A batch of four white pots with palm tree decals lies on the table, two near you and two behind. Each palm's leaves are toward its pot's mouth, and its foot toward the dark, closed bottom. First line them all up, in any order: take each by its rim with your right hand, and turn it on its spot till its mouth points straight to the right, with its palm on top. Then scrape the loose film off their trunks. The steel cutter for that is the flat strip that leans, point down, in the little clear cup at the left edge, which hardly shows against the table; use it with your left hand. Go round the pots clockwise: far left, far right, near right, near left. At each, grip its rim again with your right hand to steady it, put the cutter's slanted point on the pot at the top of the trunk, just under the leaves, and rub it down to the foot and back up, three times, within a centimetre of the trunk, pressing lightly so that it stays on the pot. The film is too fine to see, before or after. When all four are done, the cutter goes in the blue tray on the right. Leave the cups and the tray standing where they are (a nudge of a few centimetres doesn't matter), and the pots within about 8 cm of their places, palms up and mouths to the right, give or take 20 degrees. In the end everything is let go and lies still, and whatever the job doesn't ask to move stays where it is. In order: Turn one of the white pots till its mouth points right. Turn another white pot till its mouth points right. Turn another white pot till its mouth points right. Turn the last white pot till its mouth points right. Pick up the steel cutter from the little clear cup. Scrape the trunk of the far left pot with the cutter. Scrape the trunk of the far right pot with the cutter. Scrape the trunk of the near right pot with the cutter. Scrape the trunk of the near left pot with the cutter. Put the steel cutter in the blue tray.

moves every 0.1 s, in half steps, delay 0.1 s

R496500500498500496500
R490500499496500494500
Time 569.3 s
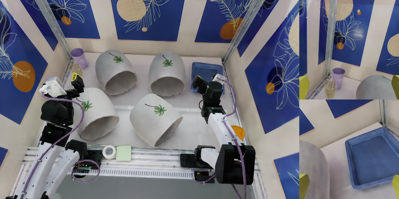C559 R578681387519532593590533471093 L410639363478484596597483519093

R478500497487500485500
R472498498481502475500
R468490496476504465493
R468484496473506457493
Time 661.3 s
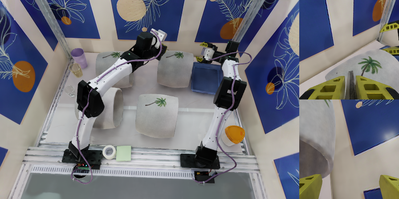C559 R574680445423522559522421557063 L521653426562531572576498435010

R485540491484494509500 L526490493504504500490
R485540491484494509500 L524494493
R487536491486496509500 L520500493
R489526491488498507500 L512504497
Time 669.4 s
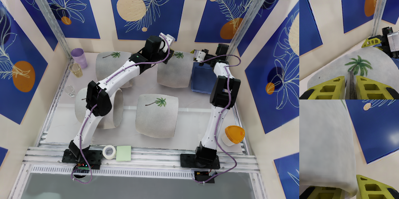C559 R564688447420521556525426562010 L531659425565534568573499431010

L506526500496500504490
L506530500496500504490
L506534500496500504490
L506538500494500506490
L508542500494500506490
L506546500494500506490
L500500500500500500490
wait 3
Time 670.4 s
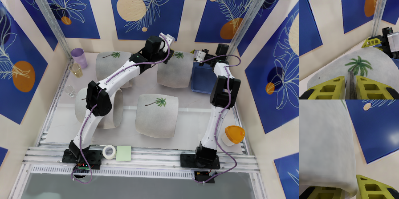C559 R564688447420521556525426562010 L531660425565533568573499431010

L500514498496500504490
L502526496494500506490
L502538496490500509490
L502550494489500511490
L482530497491498511490
L462512500490494509490
L456514495489494511490
L453516485489494511490
L445516481487494513490
L439518480485494513490
L431520484487492515490
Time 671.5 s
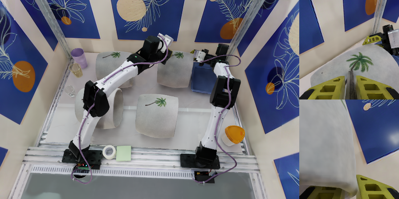C559 R564688447420521556525426562010 L527659423564536568573499432010

L423522486487490515490
L423522492487488513490
L430522496489488513490
L475510491492496506490
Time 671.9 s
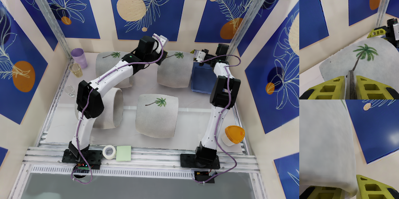C559 R564688447420521556525426562010 L520660422561539569575499434010

L517500483498506502490
L535494480500510500490
L537492488502508498490
L546492493504508498490
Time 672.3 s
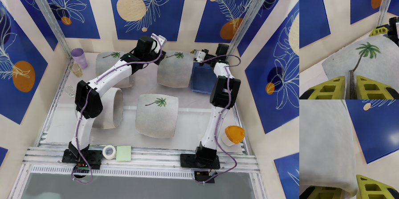C559 R564688447420521556525426562010 L521660422562539568575499433010

L550494501504506498490
L551496509504504496490
L549500509504506496490
L548504505504506498490
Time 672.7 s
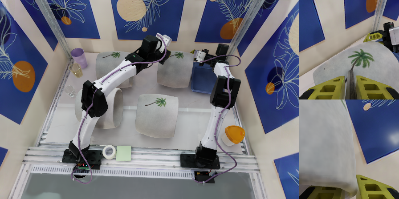C559 R564688447420521557525426562010 L528659424564536568573499432010

L542504500504506498490
L538506494502506498490
L498508492496500504490
L462512496492492508490
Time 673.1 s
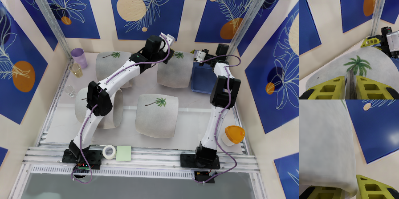C559 R564688447420521557525426562010 L532660425566534568572499431010

L452512495491492511490
L445514489489492511490
L441514485489492513490
L435518484487490515490
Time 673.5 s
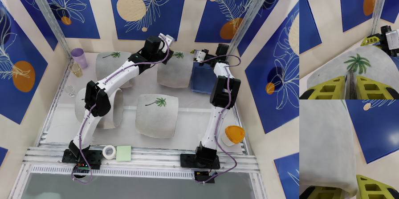C559 R564688447420521557525426562010 L529660423565536567573499431010

L427518486487488515490
L421520489487488515490
L422520495489488513490
L426520500489486513490
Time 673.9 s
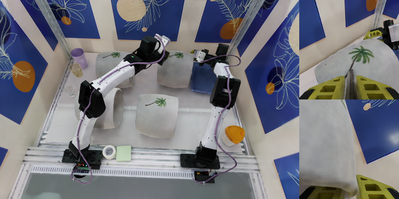C559 R564688447420521557525426562010 L523660422563539568574498433010

L472508496494496506490
L515498487498504502490
L531492482500508500490
L536490492502506500490
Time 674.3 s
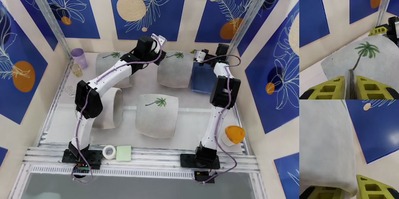C559 R564688447420521557525426562010 L520660422562540568575498433010

L544490495506506498490
L548492501506504496490
L547494507506504496490
L549498511506504496490
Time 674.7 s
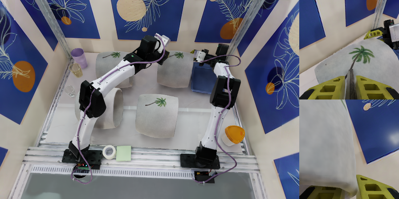C559 R564688447420521557525426562010 L527660423564538567573498432010

L549502509506504496490
L542502502504504498490
L538504498502504498490
L496506496498498504490
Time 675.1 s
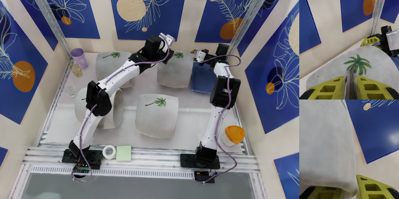C559 R564688447420521557525426562010 L532660425566534567572498430010

L458510498495492510490
L444510497493490510490
L441510489491490513490
L437512488489490513490
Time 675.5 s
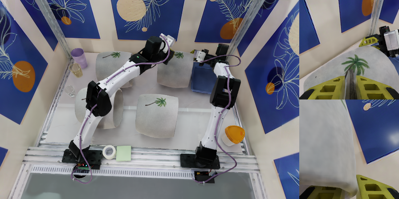C559 R564688447420521557525426562010 L531660423566535567572498430010

L433514488489490515490
L425516488487488515490
L417518493487486515490
L420518497489486515490
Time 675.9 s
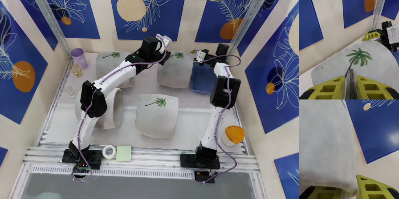C559 R564688447420521557525426562010 L525660422564538567573498432010

L424518500491486513490
L470508494494494508490
L511496487500502502490
L531492484502506500490
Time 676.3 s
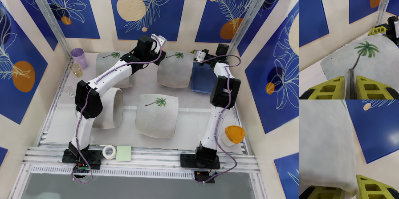C559 R564688447420521557525426562010 L520660422562540568574498433010

L536490492504506500490
L544488497506504498490
L546490505506504498490
L545494511506502498490
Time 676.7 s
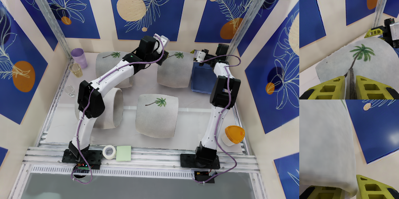C559 R564688447420521557525426562010 L525660422564538567573498432010

L545498511506502498490
L543500510506504498490
L538500504504504498490
L534502498
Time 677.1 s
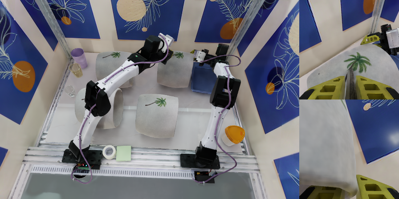C559 R564688447420521557525426562010 L532660425566535567572498430010

L522498495502502500490
L512494493
L496480498506498498490
L486468503508496496490
